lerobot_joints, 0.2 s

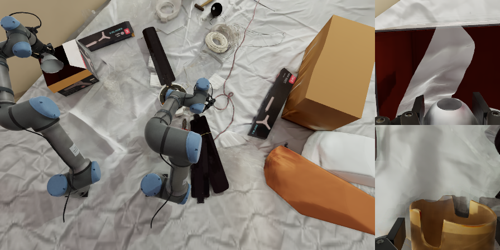R joints -106 -116 -104 -50 90 117, 530 -532 32, 0 0 -100, -73 69 0, 88. L joints -67 -133 -47 -85 90 -4, 794 441 230, 9 3 -100, 44 -90 1, 50. Camera -15 -449 1318, 30 0 -95, -1 -100 0
{"right_j1.pos": -105.5, "right_j2.pos": -116.1, "right_j3.pos": -104.1, "right_j4.pos": -49.9, "right_j5.pos": 90.1, "right_j6.pos": 117.0, "right_grip.pos": 100, "left_j1.pos": -66.6, "left_j2.pos": -132.8, "left_j3.pos": -46.8, "left_j4.pos": -84.7, "left_j5.pos": 89.8, "left_j6.pos": -3.9, "left_grip.pos": 58}

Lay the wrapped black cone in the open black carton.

{"right_j1.pos": -105.5, "right_j2.pos": -116.4, "right_j3.pos": -104.2, "right_j4.pos": -49.4, "right_j5.pos": 90.0, "right_j6.pos": 117.0, "right_grip.pos": 100, "left_j1.pos": -66.8, "left_j2.pos": -133.3, "left_j3.pos": -48.3, "left_j4.pos": -82.8, "left_j5.pos": 89.8, "left_j6.pos": -4.0, "left_grip.pos": 36}
